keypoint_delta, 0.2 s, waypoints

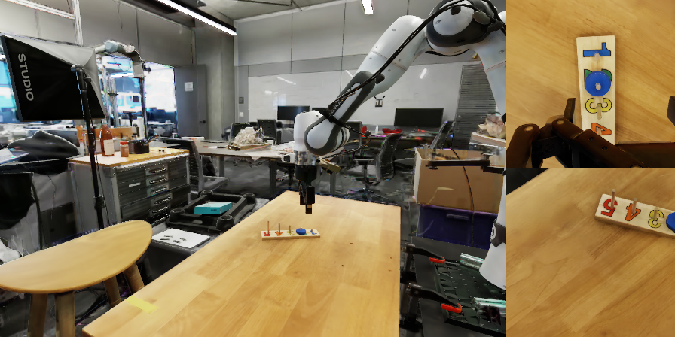R 189 341 924, 2 100 1, 4 0 -100, 84. Camera 453, 0 20 98, 100 0 0

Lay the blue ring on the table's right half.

R497510507495500498498499498
